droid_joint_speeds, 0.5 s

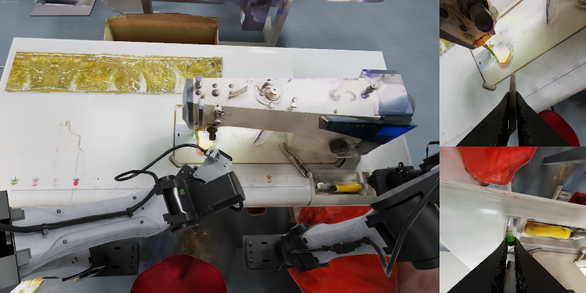R joints -65 98 57 -43 -14 108, 170 -489 25, 26 1 -96, -14 99 -2, 13. L joints -70 83 44 -30 -30 -29, 180 -18 67, 57 -13 -81, -51 -83 -23, 12. Camera -2 -2 723, 36 -9 -93, -4 -100 9

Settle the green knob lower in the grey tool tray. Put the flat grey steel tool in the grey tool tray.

[0.00, 0.00, 0.00, 0.00, 0.00, 0.00, 1.00, -0.08, 0.29, 0.29, 0.09, 0.14, 0.31, 1.00]
